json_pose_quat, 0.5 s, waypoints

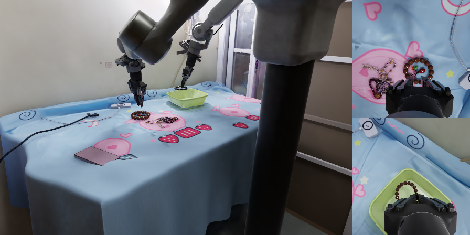R 625 -159 88, 26 17 -95, 52 -85 -1, 7. L 556 165 68, 16 -19 -97, 98 11 14, 21. Camera -330 730 391, 70 -62 -35, -66 -75 0
{"right": {"position": [0.625, -0.159, 0.088], "rotation": [0.049, -0.950, -0.268, -0.153], "gripper": 0.007}, "left": {"position": [0.556, 0.165, 0.068], "rotation": [0.122, 0.667, 0.734, -0.018], "gripper": 0.021}}

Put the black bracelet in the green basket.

{"right": {"position": [0.625, -0.162, 0.028], "rotation": [0.045, -0.950, -0.272, -0.149], "gripper": 0.000}}
